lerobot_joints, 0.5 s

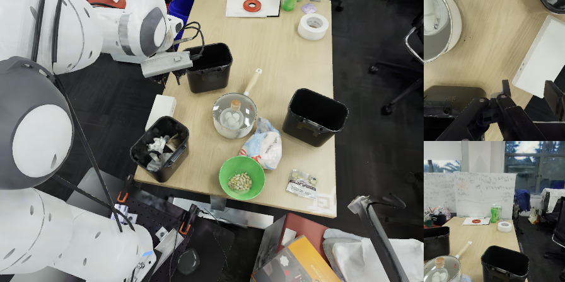R joints 7 1 4 -130 -3 130 -26, 507 90 224, 0 -6 -100, -62 78 -4, 45. Camera 74 -262 885, 40 19 -90, 41 -91 -1
{"j1.pos": 6.8, "j2.pos": 0.8, "j3.pos": 4.4, "j4.pos": -130.4, "j5.pos": -3.5, "j6.pos": 130.3, "j7.pos": -26.0, "grip.pos": 51}

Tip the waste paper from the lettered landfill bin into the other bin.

{"j1.pos": 6.5, "j2.pos": -4.3, "j3.pos": 4.5, "j4.pos": -135.3, "j5.pos": -2.4, "j6.pos": 126.9, "j7.pos": -21.1, "grip.pos": 51}
